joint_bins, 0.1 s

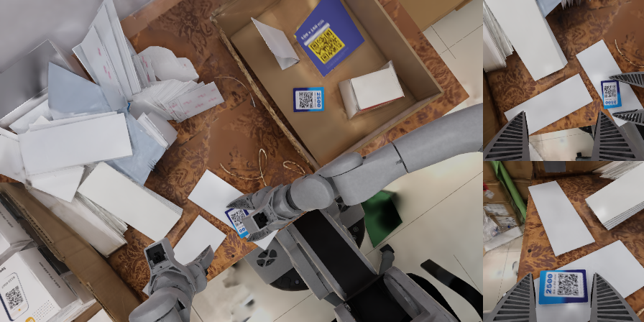R joints -6 -28 -106 -105 69 -37 6, 406 166 38, 4 57 -82, 100 -7 1, 93. L joints -32 78 124 -113 -152 62 59, 411 316 161, 8 -2 -100, -16 -99 0, 112. Camera 487 107 1050, 5 -3 -100, -57 -82 0

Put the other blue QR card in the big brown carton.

128 129 127 131 127 130 132 198 128 128 128 128 128 128 128 240
